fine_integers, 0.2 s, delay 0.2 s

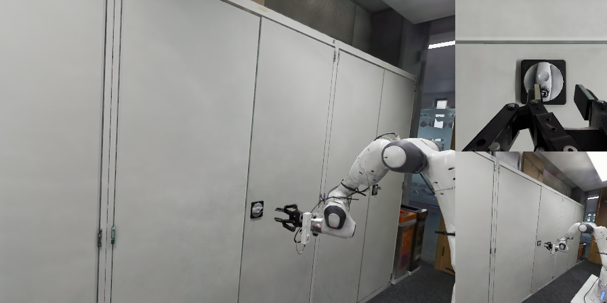R 733 19 250, 90 43 -2, 2 1 100, 41. Camera -141 988 650, 80 -59 -8, -58 -81 7
73315,1918,24994,9711,15484,15211,4145

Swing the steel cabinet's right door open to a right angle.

75566,2103,24507,10331,14556,14461,4105
